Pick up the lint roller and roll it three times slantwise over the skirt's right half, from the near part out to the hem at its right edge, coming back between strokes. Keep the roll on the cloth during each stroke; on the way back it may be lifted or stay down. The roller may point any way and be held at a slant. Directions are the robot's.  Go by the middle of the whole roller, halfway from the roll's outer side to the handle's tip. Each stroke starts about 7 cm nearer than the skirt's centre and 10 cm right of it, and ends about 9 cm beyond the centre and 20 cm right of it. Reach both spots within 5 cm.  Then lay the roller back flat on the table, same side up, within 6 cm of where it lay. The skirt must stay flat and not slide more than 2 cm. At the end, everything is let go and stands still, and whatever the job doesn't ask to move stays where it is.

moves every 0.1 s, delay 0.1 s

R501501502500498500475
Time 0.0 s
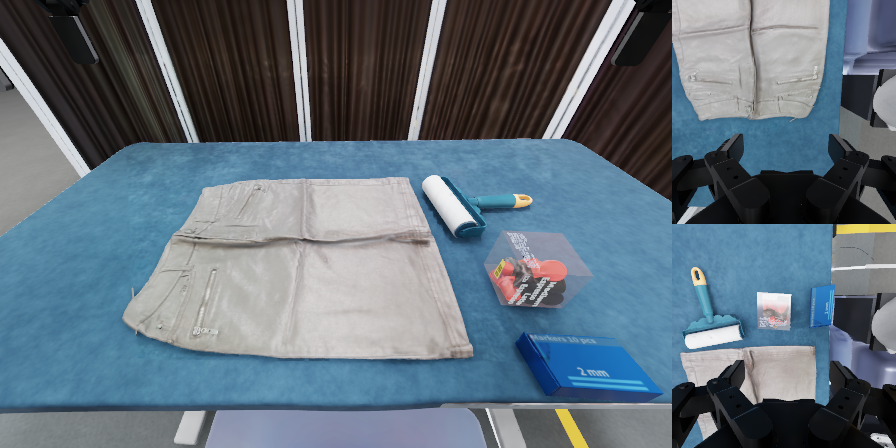C541 R563516305497600499494499400085e556432187 L435517313499600499497499400085e432431194

R501501504500495500475
R503504509500489500475
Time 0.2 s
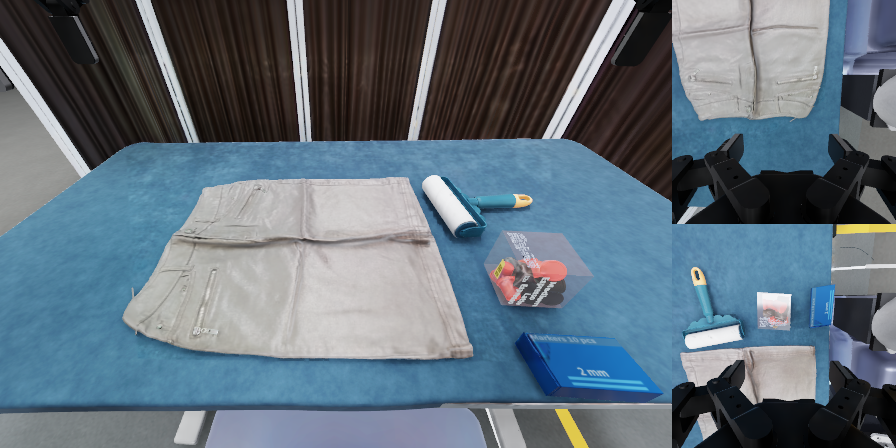C541 R563516305497600499494499400085e556432187 L435517313499600499497499400085e432431194

R505506514500482500490
R507510522499474500500
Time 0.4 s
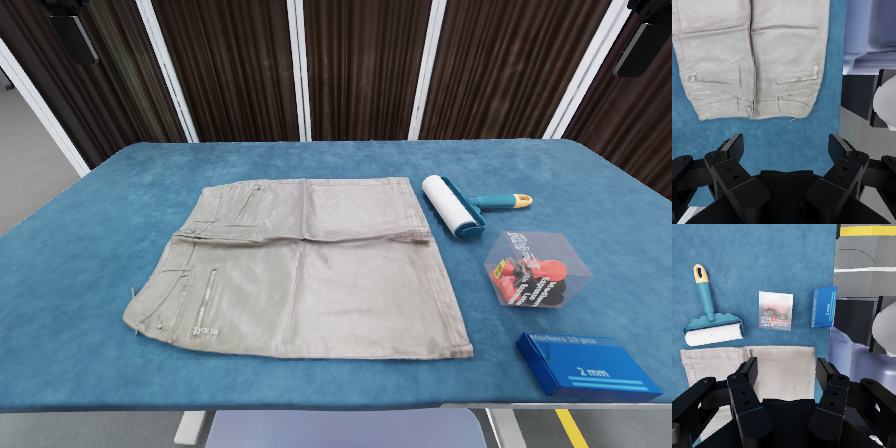C541 R563516305497600500500500400060e556432187 L435517313499600499497499400085e432431194

R510514529499468499500
R512519538498459498500
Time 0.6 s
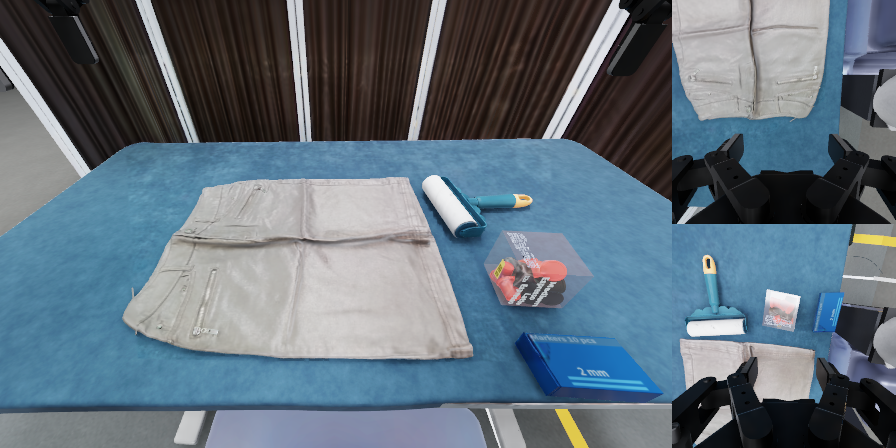C541 R563516307497600501508501400060e557431188 L435517313499600499497499400085e432431194

R514523543498453498500
R515527547497448498500
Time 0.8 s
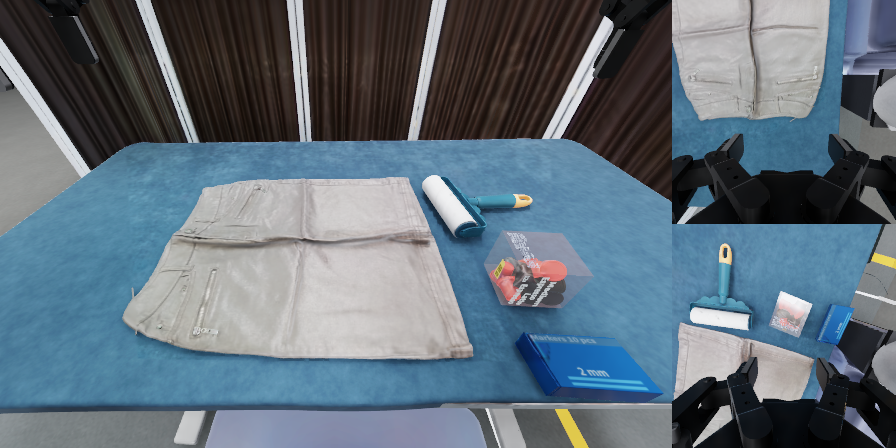C541 R565518312497600502533502405060e560429193 L435517313499600499497499400085e432431194

R516529549497445497500
R516530550498444497500
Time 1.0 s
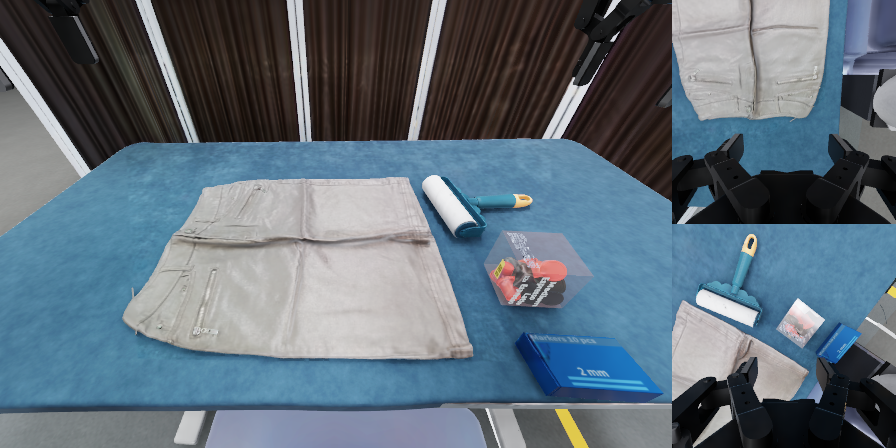C541 R567521318497600501557503418060e562426201 L435517313499600499497499400085e432431194

R516531550498443497500
R516532549499443497500
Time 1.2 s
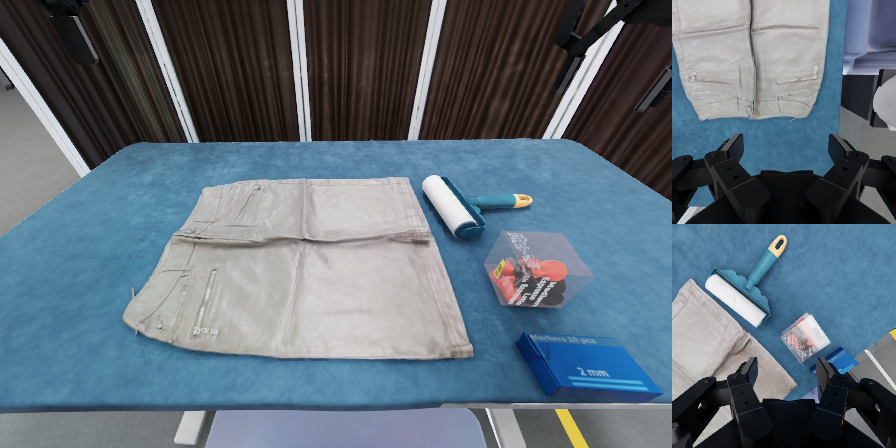C541 R568525324497600500578503437060e564425210 L435517313499600499497499400085e432431194

R517532548499443496500
R516534547499443496500
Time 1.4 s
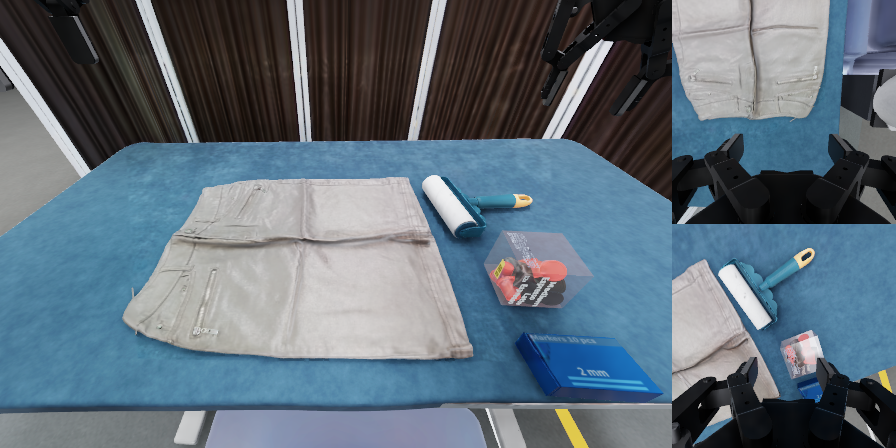C541 R570529331497600500593503463060e564424218 L435517313499600499497499400085e432431194

R515535546499443497500
R513537544499443498500
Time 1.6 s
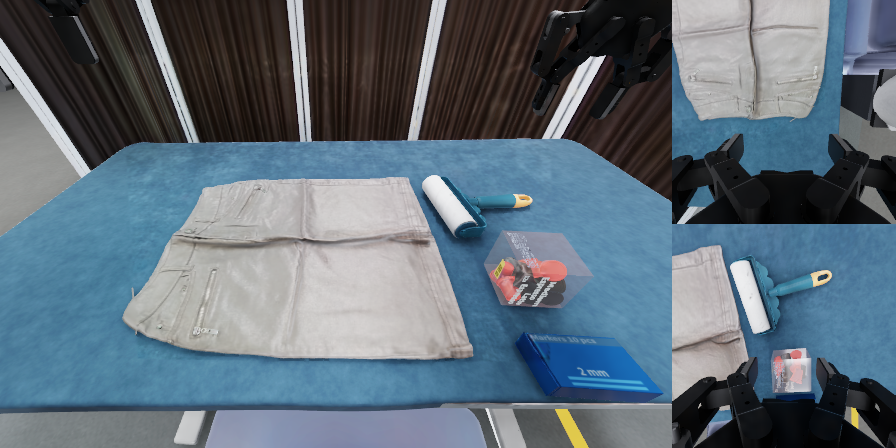C541 R572532335498600501599502485060e564423224 L435517313499600499497499400085e432431194

R512539544499443499500
R511542542499444499500
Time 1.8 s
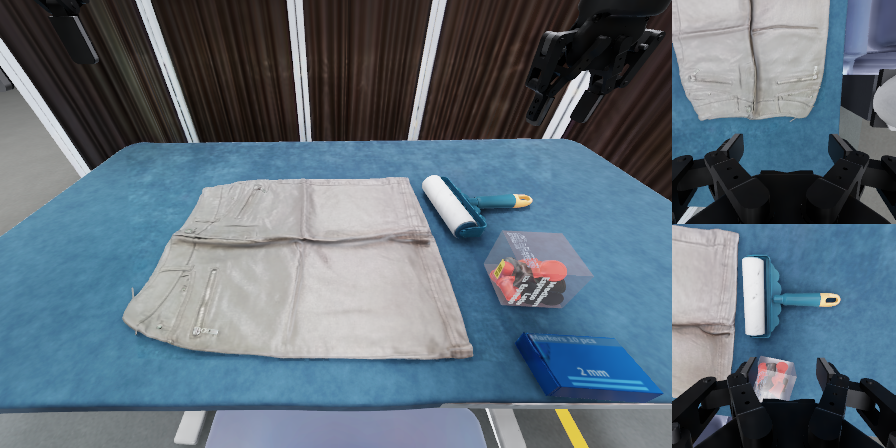C541 R575538342499600501597500522060e563424234 L435517313499600499497499400085e432431194

R511544540499444499500
R510545536499444499500
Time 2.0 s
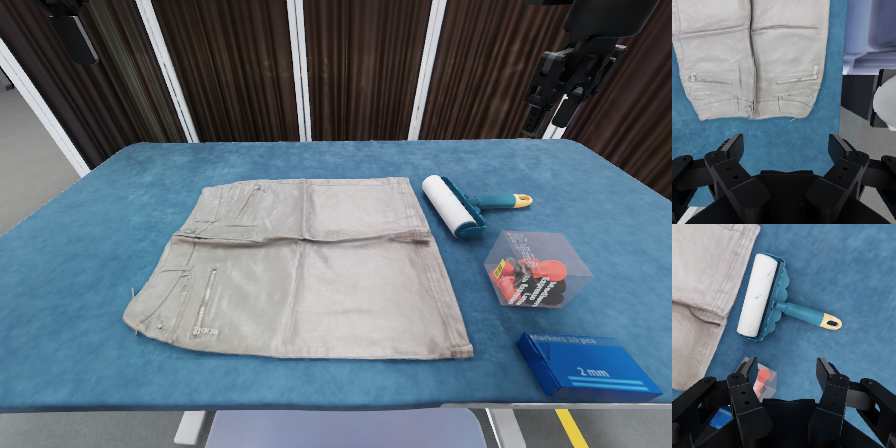C541 R576543347499600501587500550060e561426242 L435517313499600499497499400085e432431194

R509545533499444499500
R509542527499445499500
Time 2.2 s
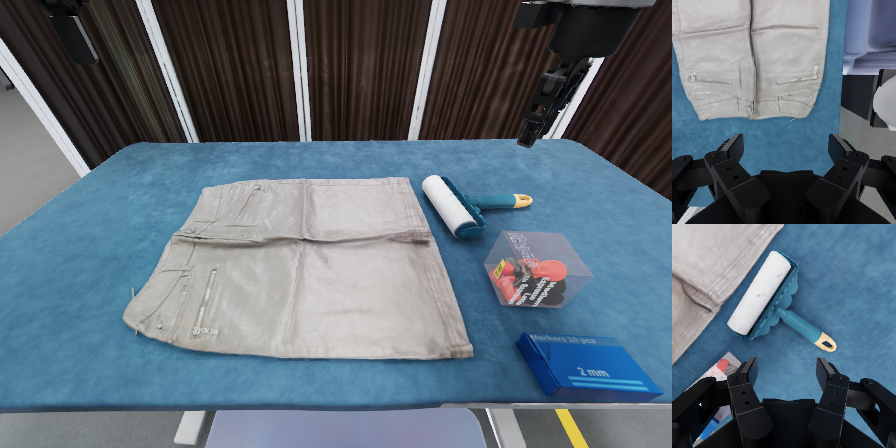C541 R577549352500600500568500573060e559428250 L435517313499600499497499400085e432431194

R507540523499447500500
R504536518500452500500
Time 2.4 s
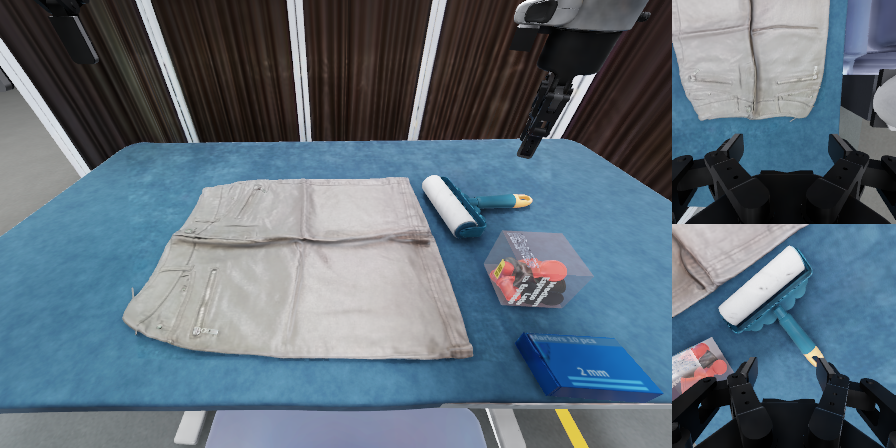C541 R579555355500600500544500590060e558430256 L435517313499600499497499400085e432431194

R502532515500457501500
R501527511500465501500
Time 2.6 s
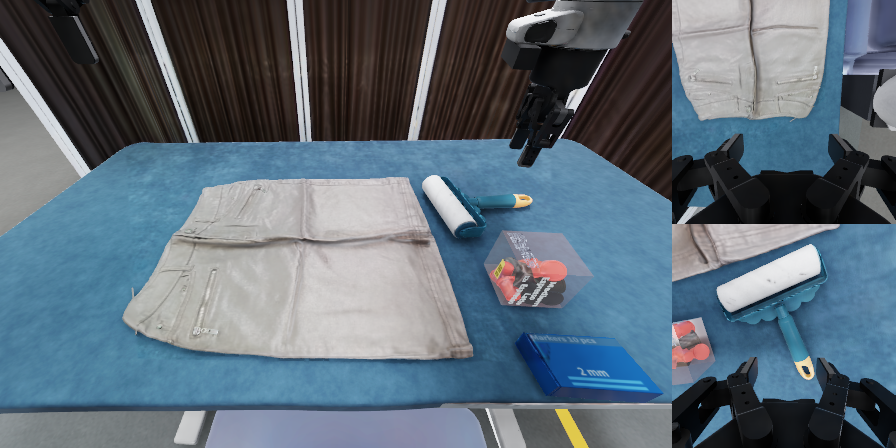C541 R580559357500600500520500598060e558432260 L435517313499600499497499400085e432431194

R500523509500470501500
R500518507500479501500
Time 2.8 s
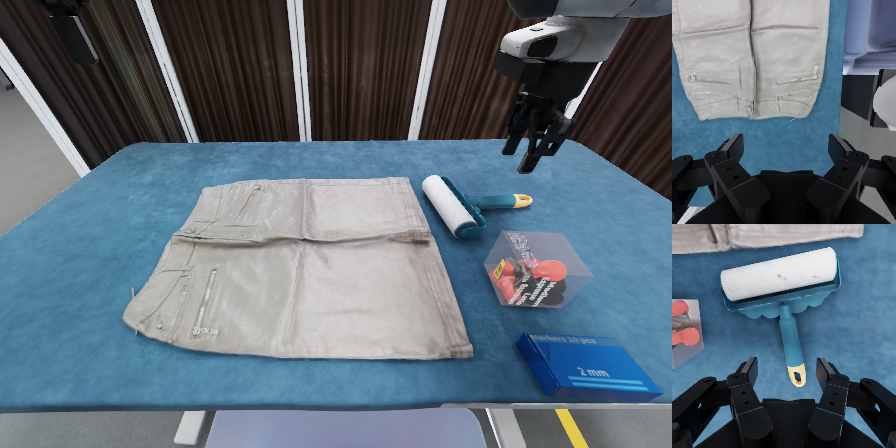C541 R580563357500600500502500600060e558434263 L435517313499600499497499400085e432431194

R499514506500485501500
R499511505500491501500
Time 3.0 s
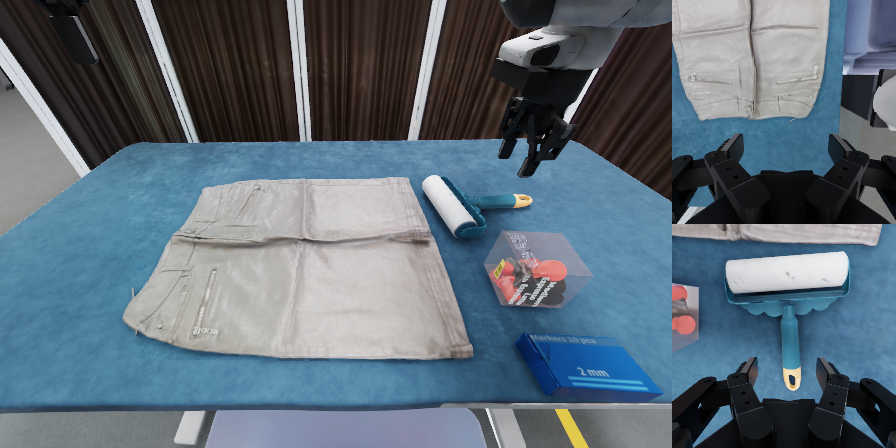C541 R580565358500600499492501600060e559434264 L435517313499600499497499400085e432431194

R499508505500495501500e507505507
R499507505500497501500e507504506
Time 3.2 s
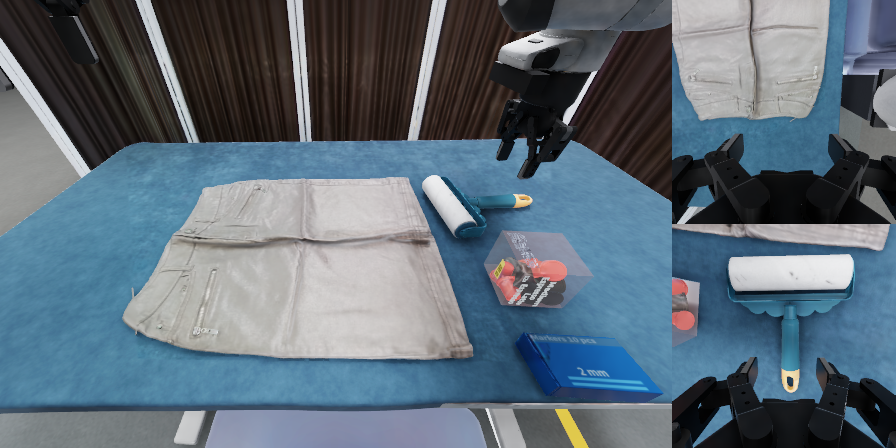C541 R580565358500600499488501599060e559435265 L435517313499600499497499400085e432431194

R501507505
R503506504
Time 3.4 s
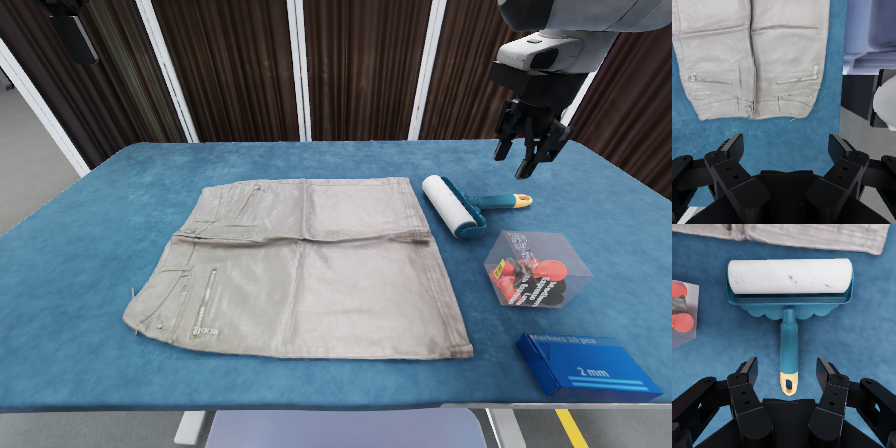C541 R579565358499600500487500599060e560435265 L435517313499600499497499400085e432431194

R503506503
R502505503
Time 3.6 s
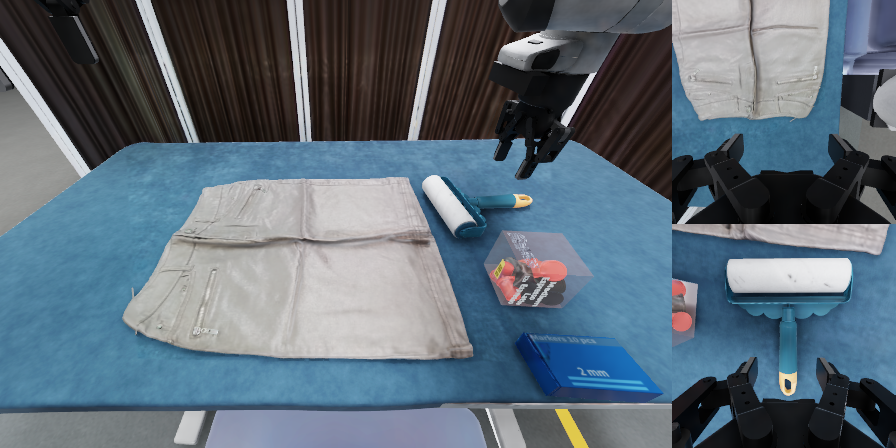C541 R579566359499600500487500599060e560435266 L435517313499600499497499400085e432431194

R501503502
hold
